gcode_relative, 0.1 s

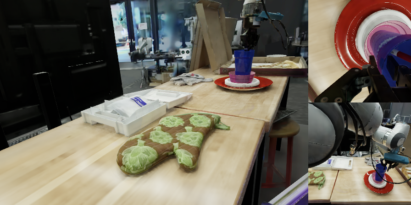R 524 -303 156, -1 7 -100, -10 99 7, 24. Camera -69 587 270, 82 -48 -32, -52 -85 -8

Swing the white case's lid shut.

G91 G1 X0.0 Y0.3 Z0.5 A0.0 B0.0 C0.0 S23.5
